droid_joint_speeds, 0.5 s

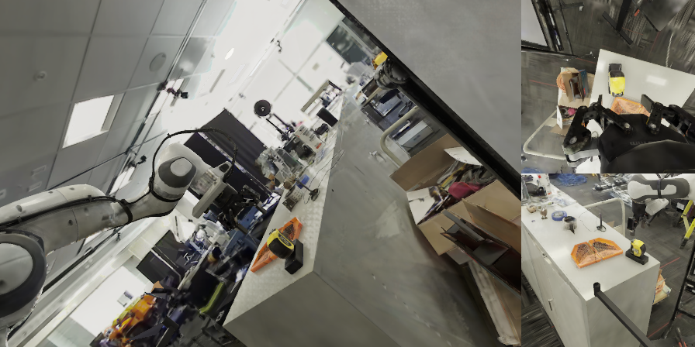R joints 12 10 10 -98 -3 108 -18, 570 220 168, 1 -1 -100, -63 77 -1, 87. Camera 228 -517 317, 55 83 -7, 52 -41 -75

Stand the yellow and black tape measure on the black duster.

[0.02, 0.04, -0.01, 0.09, -0.01, -0.05, 0.01, 0.00]
